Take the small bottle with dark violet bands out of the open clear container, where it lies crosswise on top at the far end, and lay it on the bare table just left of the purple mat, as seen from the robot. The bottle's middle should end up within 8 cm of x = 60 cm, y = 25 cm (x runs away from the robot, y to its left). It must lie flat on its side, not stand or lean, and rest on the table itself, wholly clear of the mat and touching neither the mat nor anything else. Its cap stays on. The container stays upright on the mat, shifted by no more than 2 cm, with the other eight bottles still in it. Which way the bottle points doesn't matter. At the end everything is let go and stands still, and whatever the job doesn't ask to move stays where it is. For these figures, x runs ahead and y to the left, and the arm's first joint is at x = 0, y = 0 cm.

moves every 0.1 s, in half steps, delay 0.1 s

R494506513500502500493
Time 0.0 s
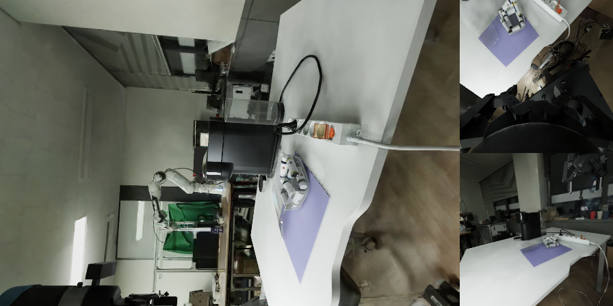C506 R359491232499600499600501493085

R490514527500506502493
R475532559502512502486
R466544582501518504492
R454558608503524505486
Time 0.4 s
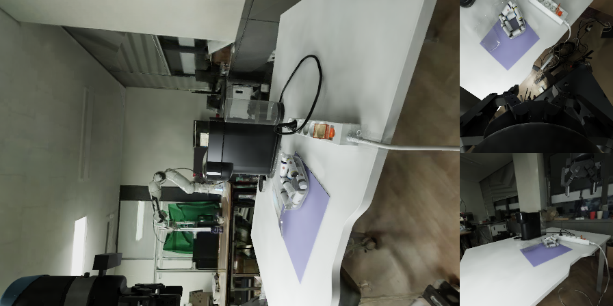C506 R356495241497600500599503487072

R450564618503528507492
R447570626503532507486
R447570624503534507493
R447572624503538507486
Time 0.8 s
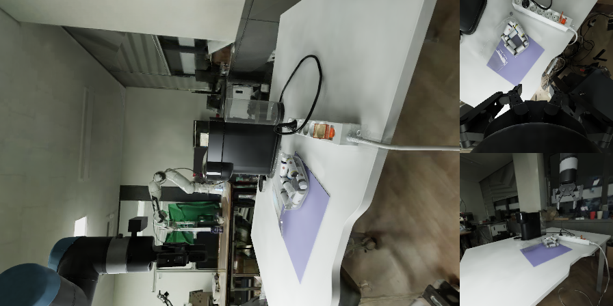C506 R347506263494600503595507468058

R447572624505538507493
R448576622505540509486
R448578620505538509492
R448582618503538508486
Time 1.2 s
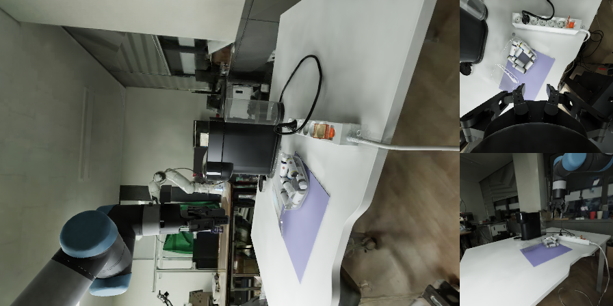C506 R337519286490599509583513446044

R448586618503536508492
R449592614503534507488
R450596608503530507494
R456598595501526504495
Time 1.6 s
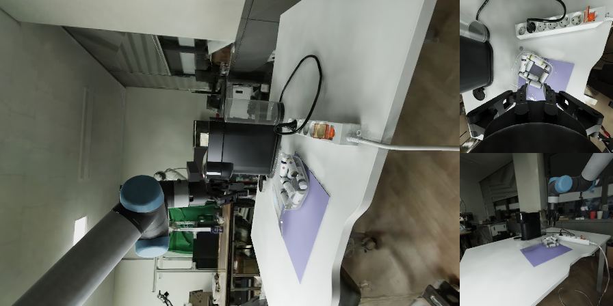C506 R328535307488598514569518430031

R462598581501522504500
R471588556500516502500
R478580541500510502500
R487558520
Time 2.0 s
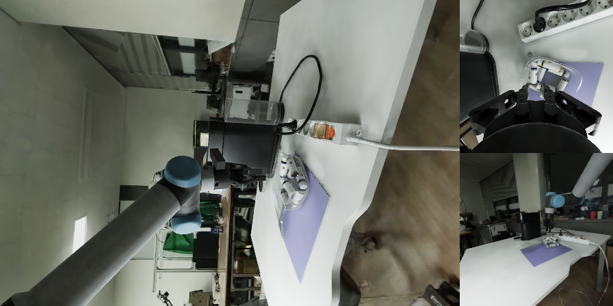C506 R323550319487598516561520423031

R492544511
R496522501
R498514500
R498506498
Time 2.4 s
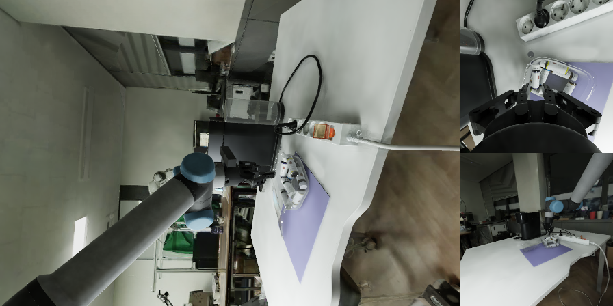C506 R322555321487598516560521423031

R499506496
R499506496
R501506496
R500504498
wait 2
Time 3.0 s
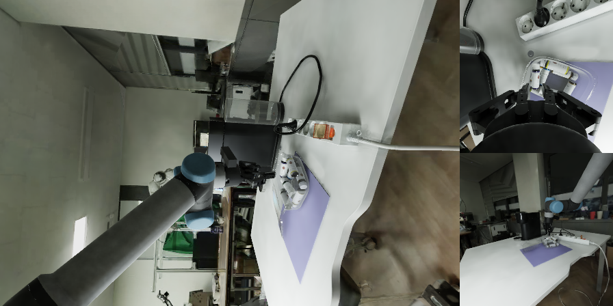C506 R322556321487598516560520423031

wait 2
R501508504
R503514508
R503524510500504500500
R502528512
R500530512502506500500
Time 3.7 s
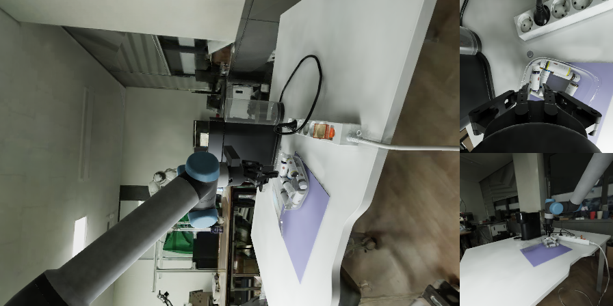C506 R322560322488598516559520422031

R499528510
R497522508
R497520506
R497516504
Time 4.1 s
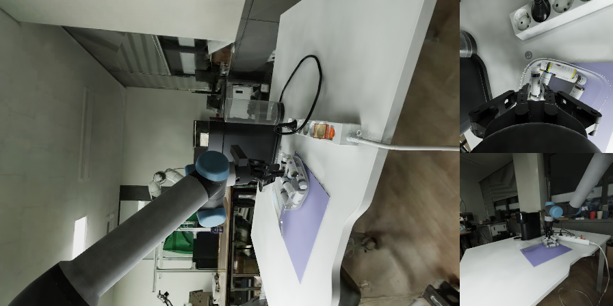C506 R321564323488598516558520421031

R497512504
R499508504
R499504504
hold
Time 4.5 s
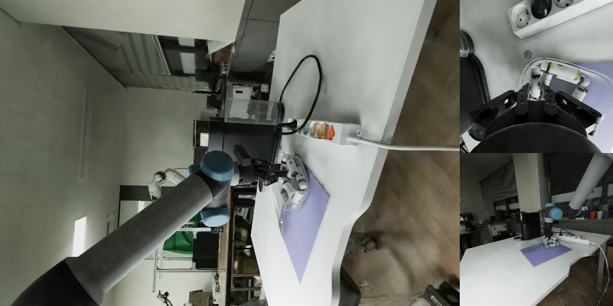C506 R321566323488598516558520421031

hold
hold
hold
R500500502500502500469
R500498502500502500469
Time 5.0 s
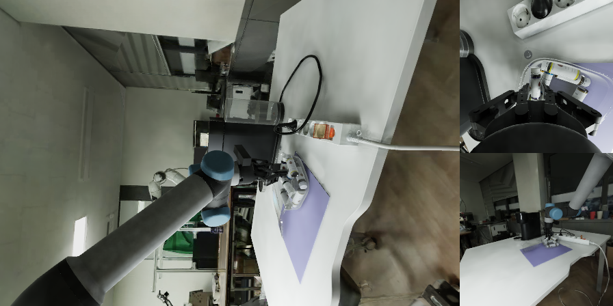C506 R321566324488598517558521421031

R500498500500502500470
R500498500500500500478
R500490500500500500478
R500480500500500500478
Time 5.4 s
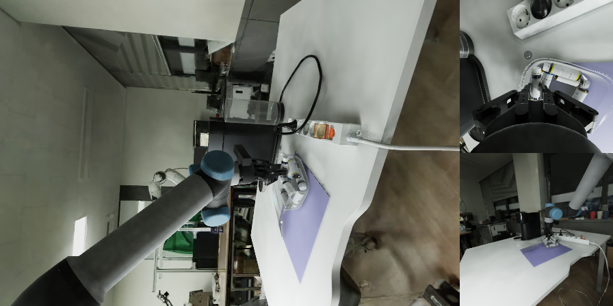C506 R321566324488598517557520421022

R500456498
R498436500
R493412493
R486404486
